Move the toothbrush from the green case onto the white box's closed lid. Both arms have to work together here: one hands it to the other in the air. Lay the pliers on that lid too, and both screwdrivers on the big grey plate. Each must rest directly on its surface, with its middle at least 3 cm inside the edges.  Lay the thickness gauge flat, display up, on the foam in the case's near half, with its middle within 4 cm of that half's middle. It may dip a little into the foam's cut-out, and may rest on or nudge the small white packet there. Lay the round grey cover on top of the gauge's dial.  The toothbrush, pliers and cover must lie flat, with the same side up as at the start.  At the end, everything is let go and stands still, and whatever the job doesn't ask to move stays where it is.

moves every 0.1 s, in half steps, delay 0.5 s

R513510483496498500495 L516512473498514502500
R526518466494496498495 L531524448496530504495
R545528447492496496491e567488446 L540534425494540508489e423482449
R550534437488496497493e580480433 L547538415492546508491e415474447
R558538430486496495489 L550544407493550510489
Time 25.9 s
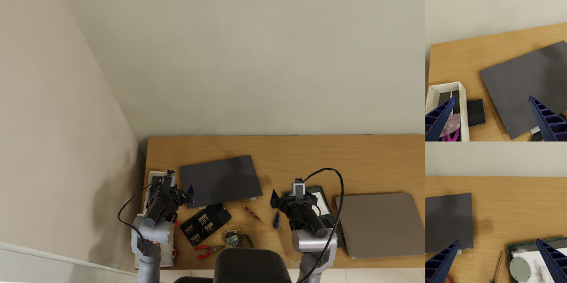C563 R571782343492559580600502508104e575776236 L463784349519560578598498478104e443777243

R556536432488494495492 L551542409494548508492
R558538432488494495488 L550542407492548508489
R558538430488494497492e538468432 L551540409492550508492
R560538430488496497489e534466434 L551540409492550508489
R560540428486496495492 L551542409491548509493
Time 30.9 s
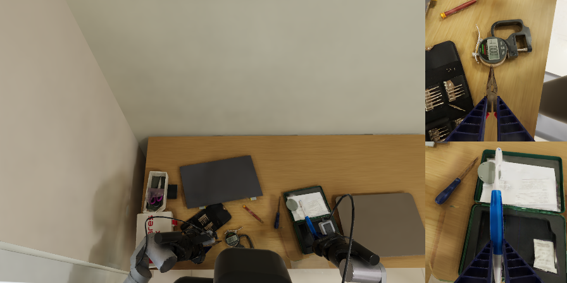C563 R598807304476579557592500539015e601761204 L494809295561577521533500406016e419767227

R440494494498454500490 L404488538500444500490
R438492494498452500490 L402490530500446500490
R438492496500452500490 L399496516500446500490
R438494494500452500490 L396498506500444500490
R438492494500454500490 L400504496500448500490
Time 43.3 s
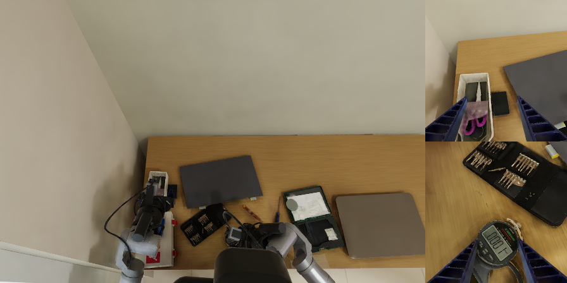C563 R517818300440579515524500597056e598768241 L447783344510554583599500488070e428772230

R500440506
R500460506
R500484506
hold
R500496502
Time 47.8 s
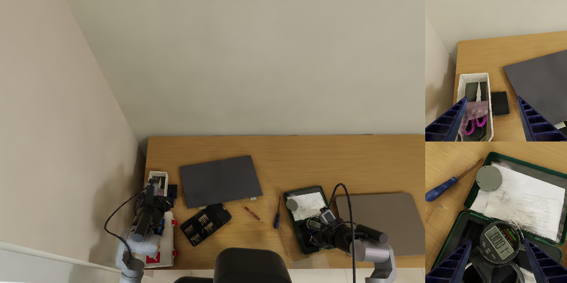C563 R603810314465579550583501556072e616752217 L447783344510554583599500488070e428772230

R406508508486544497500
R410510507486542497500
R410508509486542499500
R432508506488532499500
R450506505492522498500e494486568
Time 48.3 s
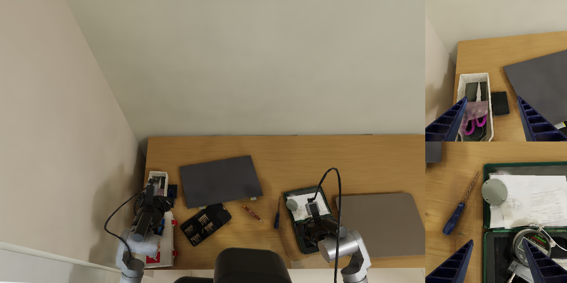C563 R588807316489587548599503517067e612758225 L447783344510554583599500488070e428772230

R478504501496512498500e521478541
hold
hold
hold
hold
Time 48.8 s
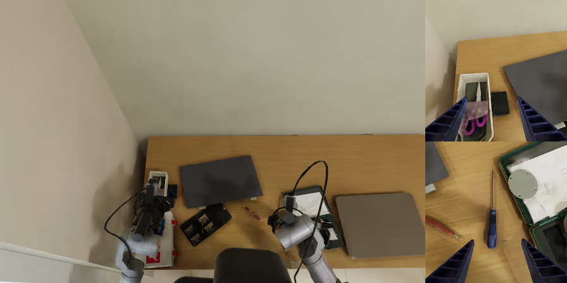C563 R568809317507592538598501478065e596768246 L447783344510554583599500488070e428772230

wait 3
R502516506500500500482
R505532510500500500482
R507544510498498500478
R507548510498498500486e520488497
R506542504500500500492e522488499
R502534500
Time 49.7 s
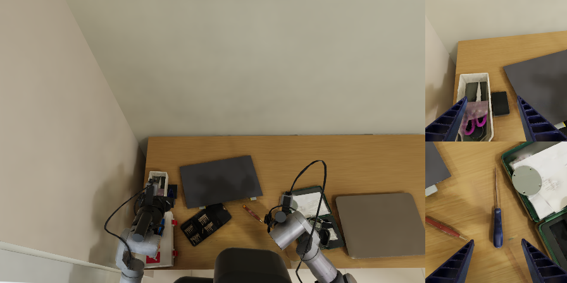C563 R566810318509593537597500476061e598766251 L447783344510554583599500488070e428772230

R500522498
R500510498
R498502500500500500466
R498502500500500500466e506494506
R498502500500500500481e506494506
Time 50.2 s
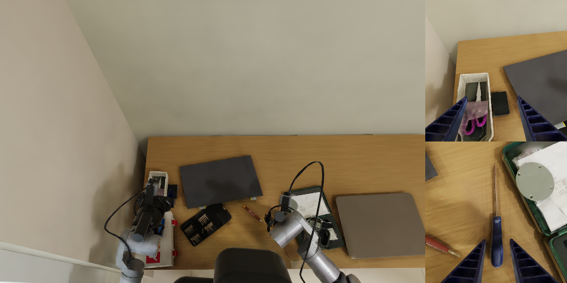C563 R567820320509593537597500477034e601764249 L447783344510554583599500488070e428772230

R498500500500500500485
R498500498500500502485
R498500500500500502485
R498484500
R500468498
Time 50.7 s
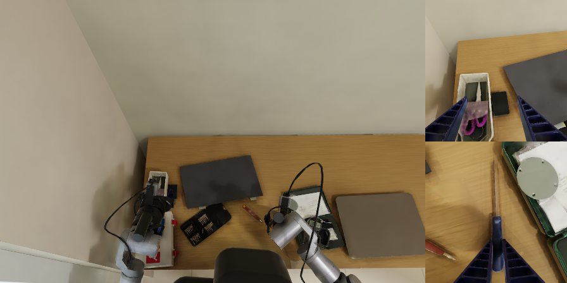C563 R567822320509593537597500477015e601764249 L447783344510554583599500488070e428772230

R500450504
R500442506
R500460508e518478525
R502484506e517482515
hold
